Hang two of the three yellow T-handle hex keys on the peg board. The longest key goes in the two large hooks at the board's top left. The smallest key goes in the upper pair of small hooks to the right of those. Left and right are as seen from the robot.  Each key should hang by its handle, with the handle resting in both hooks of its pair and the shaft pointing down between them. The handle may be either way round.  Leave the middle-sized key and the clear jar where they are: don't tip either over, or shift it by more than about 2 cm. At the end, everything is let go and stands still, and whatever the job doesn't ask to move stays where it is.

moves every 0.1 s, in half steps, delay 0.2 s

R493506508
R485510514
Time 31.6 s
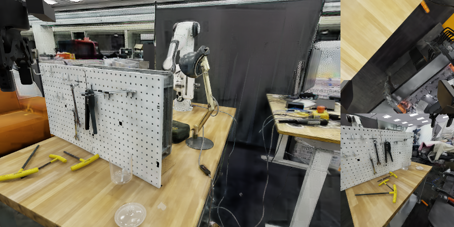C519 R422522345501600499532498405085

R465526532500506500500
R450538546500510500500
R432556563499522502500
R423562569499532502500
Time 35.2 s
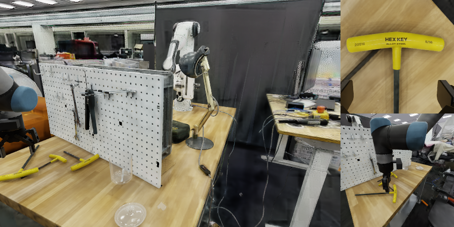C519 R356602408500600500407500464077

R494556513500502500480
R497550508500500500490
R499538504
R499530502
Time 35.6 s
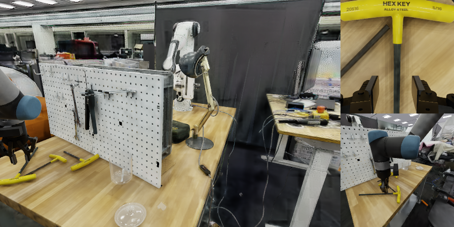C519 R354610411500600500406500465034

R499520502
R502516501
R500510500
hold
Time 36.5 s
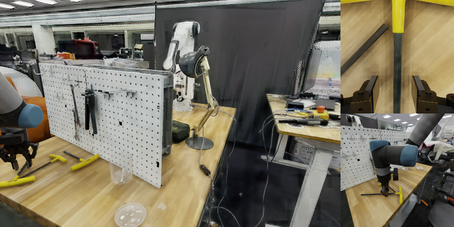C519 R354616412500600500406500465034

R507500473500502500490
R507500475
R507500481
R506502487
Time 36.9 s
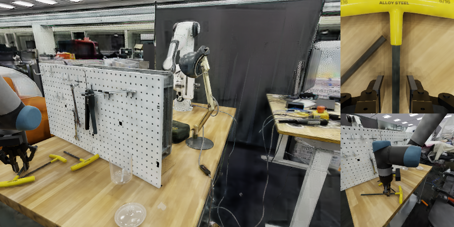C519 R355617408500600499406500466023

R505500493
R503498497
R502496501
R502496501
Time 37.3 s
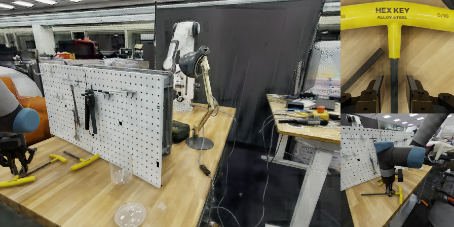C519 R356618406500600499406500466023

R502496501
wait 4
R500498500500502500477
R500500500500502500477
R500500500500502500478
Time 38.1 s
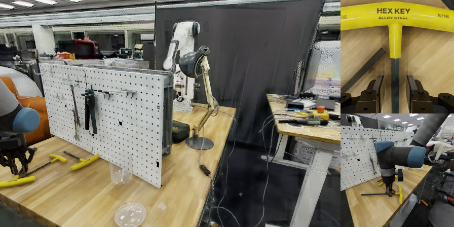C519 R356617406500600500406500466023

R500500500500500500492
R500502500500500500492
R500502500500500500492
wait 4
R500488500
R500474500
R495440507500498500492
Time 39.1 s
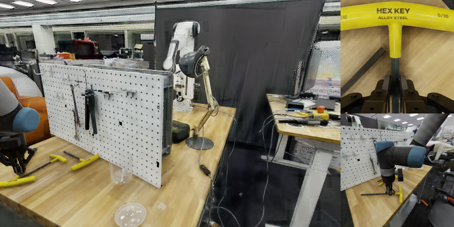C519 R356617406500600500406500467008

R493414514500496500492
R486392527506478496492
R481388536511462491492
R475398542520442484492
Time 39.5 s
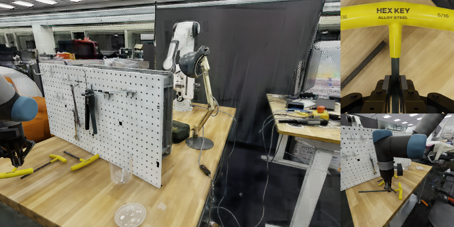C519 R355606407500600499406500465008

R476410545522438480492
R476422545526434473492
R477426547528438467492
R475430548528438461492
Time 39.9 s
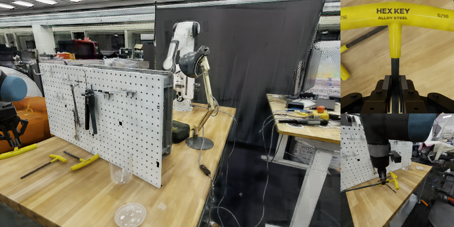C519 R352591413507599510421511440008

R475434548527440459492
R472436550525442454492
R472438550523444451492
R472442552520448448492
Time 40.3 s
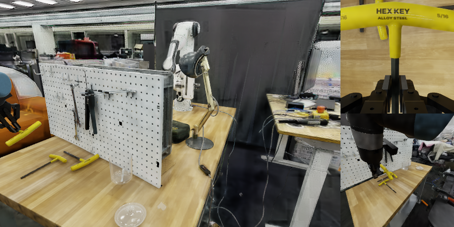C519 R347578423522591534460541418008

R471442553519450445492
R470444555516454442492
R470446557513456437492
R471448558512460436492
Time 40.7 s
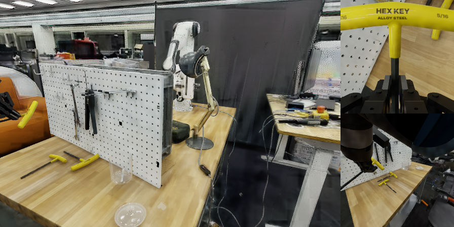C519 R343567432536576555504557418008

R471448558510462434492
R471448558509466431492
R469450559510470429492
R471452560508476429492
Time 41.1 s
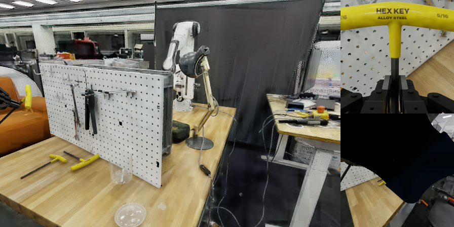C519 R338558443547554570547552429008

R471452560506478428492
R471448566504484427492
R468446574505488432492
R474444580505494449492
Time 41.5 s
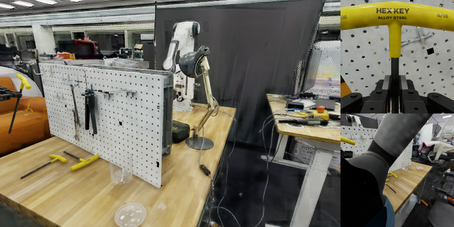C519 R334550452553530579574530439008

R481444580505496466492
R492456561505498485492
R501470540503500492492
R503488516
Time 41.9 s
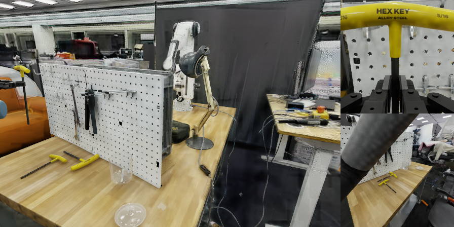C519 R329539468555508583583503445008

R501494509
hold
hold
hold
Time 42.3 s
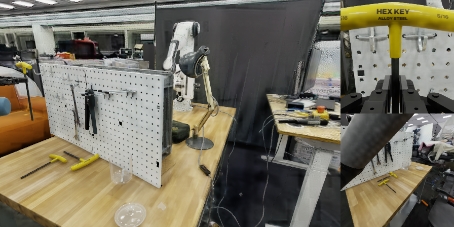C519 R330536471555506583583502444008

hold
R506502508
R511504517
R526508534503496499492
R533510545505494498492
R540508554503496497492
R538504556
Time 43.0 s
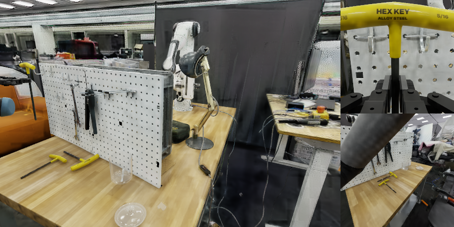C519 R332537475554505584584502445008

R530508547
R524514536
R512524519
R507526509
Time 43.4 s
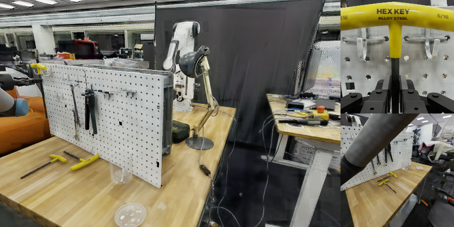C519 R339539485554504584584502446008

R501526503
R500520500
R500516500
R500512500
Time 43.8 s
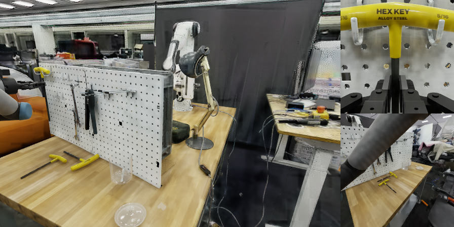C519 R340543486554504584584502446008

R500506500
hold
hold
hold
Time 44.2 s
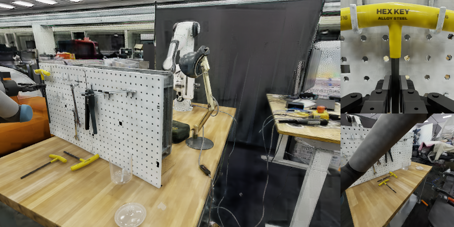C519 R340545486554504584584502446008

R500498500502500501526
R500498500502500501526
R500500500500500500526
R498500499500500500515
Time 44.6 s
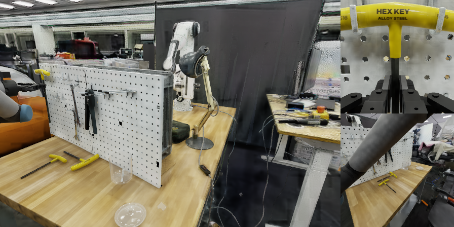C519 R340545486554504584584502446014

R491500489
R486498478
R478502454
R475502438
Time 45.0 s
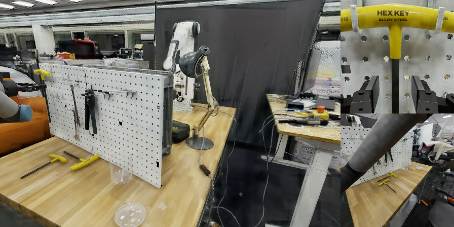C519 R340545486554503584584502446034

R492518413492500504500
R515532402487500508500
R537544399471500517500
R545546408461498522500
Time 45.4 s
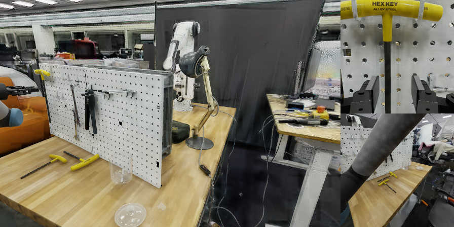C519 R337549473554507584584501446034

R552548418448498527500
R552548425446498528500
R553550432445498532500
R553552434445498532500
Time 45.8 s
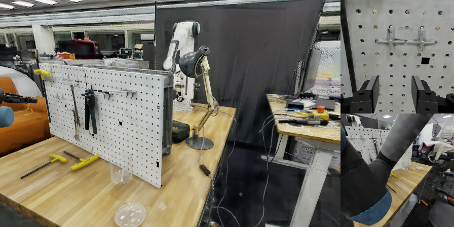C519 R345559457550536579585498447034

R554556436445498532500
R552556436443496529500
R553560438445496532500
R553562440445494532500
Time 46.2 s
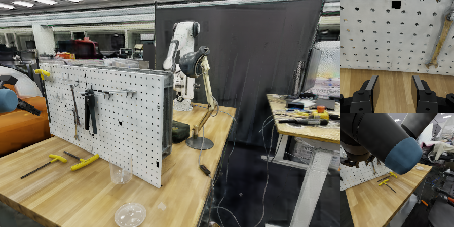C519 R355570445538571560586496450034

R552566442445494532500
R549568443445494532500
R548576447449494531500
R547582451452494530500
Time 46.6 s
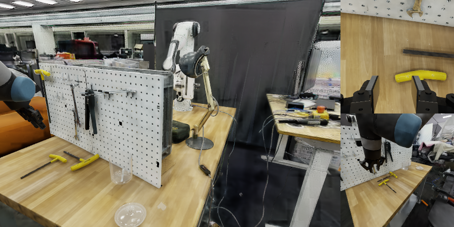C519 R364582434520593531589496455034

R540590459464496524500
R532590469473498516500
R517572483489500507500
R510552491495498502500
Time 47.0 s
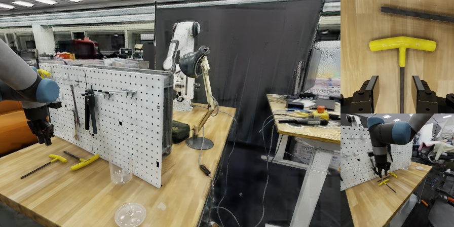C519 R372598425502600504591500458034

R501524496
R501510498
hold
hold
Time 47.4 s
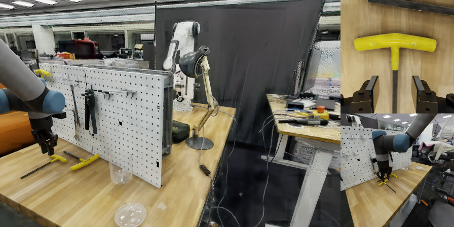C519 R374606424500600501591500459034

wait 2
R495512490
R491520482
R489538483498502499500
R491548489
R496548494
